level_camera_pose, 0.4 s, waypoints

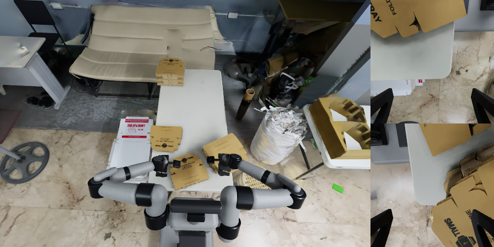R 245 1158 422, -11 99 -4, 9 5 99, 89. L -115 1181 419, 2 100 -3, -4 -3 -100, 89. Camera 1384, 2 84 54, 100 -2 0
R561789355489599496509505599089 L471795355502600497496497400089

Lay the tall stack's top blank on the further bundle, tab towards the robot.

R574789354451587489533530589072
